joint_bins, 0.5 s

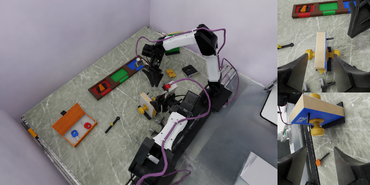R joints 19 116 82 -55 -65 -28, 277 -52 111, -29 86 -42, 58 -20 -79, 57. L joints -83 73 47 -25 -69 -43, 181 55 188, 95 -12 -28, -14 -99 -7, 54. Camera -47 446 939, 36 -41 -84, -75 -67 0

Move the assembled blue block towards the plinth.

128 128 128 128 128 128 160 106 126 87 164 110 117 152
